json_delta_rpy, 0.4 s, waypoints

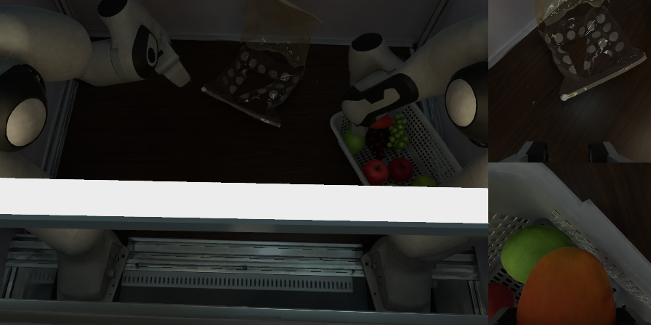R 375 -335 126, -9 -28 -96, 92 -38 2, 55. L 445 207 236, 22 -30 -93, -81 -59 0, 27. Camera -298 19 1150, 45 -1 -89, 3 -100 2

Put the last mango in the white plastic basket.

{"right": {"position": {"x": 3.0, "y": -2.7, "z": -6.7}, "rotation": {"roll": -0.8, "pitch": -1.1, "yaw": 0.2}, "grip": 0.64}, "left": {"position": {"x": -0.5, "y": -0.4, "z": -0.3}, "rotation": {"roll": 0.2, "pitch": -0.3, "yaw": 0.3}, "grip": 0.36}}
